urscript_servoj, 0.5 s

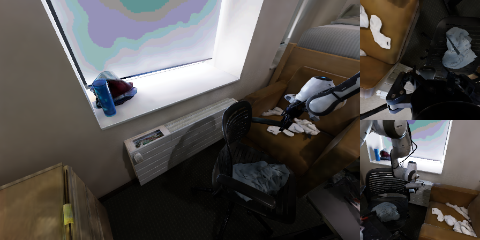R joints -2 41 11 -120 -12 165 -33, 572 110 -62, 7 7 -99, -75 66 -1, 82. Camera 25 890 570, 74 -15 -66, -18 -98 2
servoj([-0.0422, 0.7090, 0.1872, -2.0954, -0.2108, 2.8768, -0.5755])
rq_move(17)

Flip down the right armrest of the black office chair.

servoj([-0.0416, 0.6925, 0.1870, -2.0853, -0.2152, 2.8212, -0.5605])
rq_move(0)
